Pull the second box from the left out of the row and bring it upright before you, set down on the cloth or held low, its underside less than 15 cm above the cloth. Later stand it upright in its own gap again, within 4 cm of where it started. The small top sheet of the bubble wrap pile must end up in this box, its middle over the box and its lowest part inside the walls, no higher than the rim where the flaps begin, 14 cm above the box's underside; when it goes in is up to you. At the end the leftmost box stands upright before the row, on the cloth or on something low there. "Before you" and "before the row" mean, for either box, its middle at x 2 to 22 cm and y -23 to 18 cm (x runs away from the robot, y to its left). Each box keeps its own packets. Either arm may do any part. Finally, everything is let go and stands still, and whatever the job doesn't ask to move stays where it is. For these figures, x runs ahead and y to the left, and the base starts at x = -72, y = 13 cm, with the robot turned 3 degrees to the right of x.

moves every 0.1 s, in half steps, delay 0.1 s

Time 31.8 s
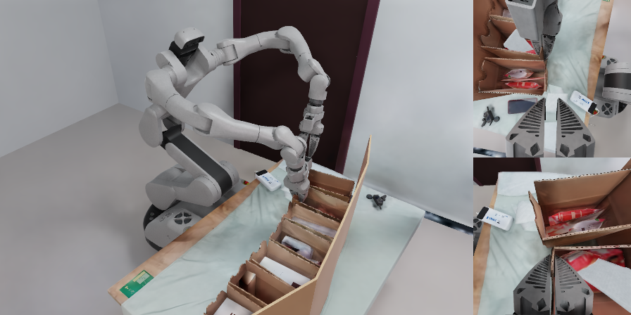C535 R568759537518596524580500440007e470662527 L577729579490598481410499543029e557611666 E500533

R496504501
R496504501
R496504501
R496504501
R497504500
hold
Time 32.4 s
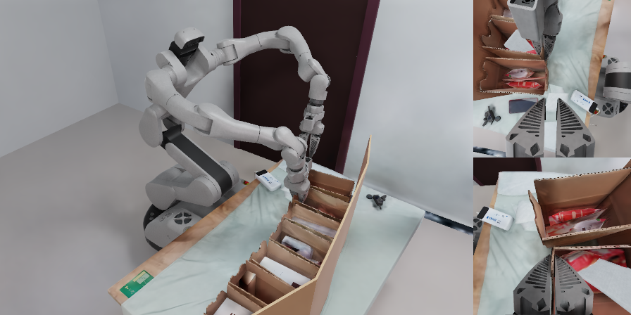C535 R568760538517596524580501440007e471662527 L578729579491598481410500543029e557611666 E500533

hold
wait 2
R500500500500500500520
R500498500500500500520
R500498500500500500516
hold
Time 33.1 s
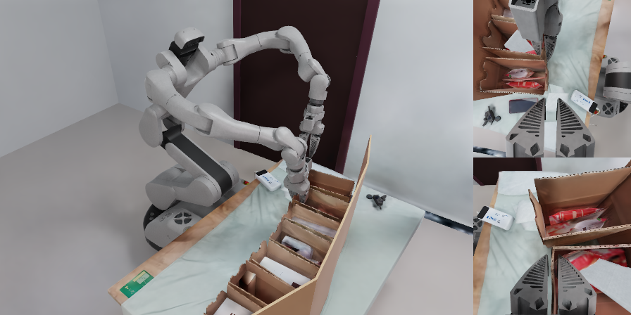C535 R568760538517596524580501440024e471662527 L578729579491598481410500543029e557611666 E500533

hold
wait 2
R499476498
R496450495
R494412489
R493386490
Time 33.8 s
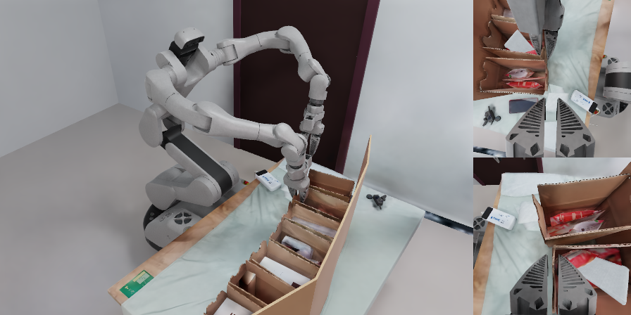C535 R567754537516596524581501441025e470659525 L578729579491598481410500543029e557611665 E500533

R494388485 L498500487
R491404482 L496502475
R478432474 L489508456
R466454465502504499500 L483512440
R447468445503506498500 L480518433
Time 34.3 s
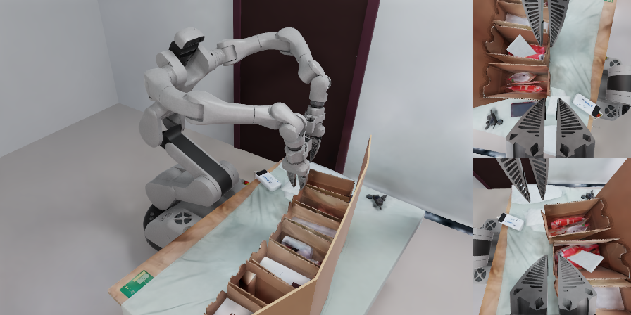C535 R563733532517596523580500441025e464647519 L578729572491598481410501543029e557612660 E500533

R430472430505508496500 L477522430503498500500
R419474418506508495500 L476526438
R414474415506508495500 L475528446
R418478417505508496500e406482468 L479554461
R422482419504506495500e413486477 L478578471
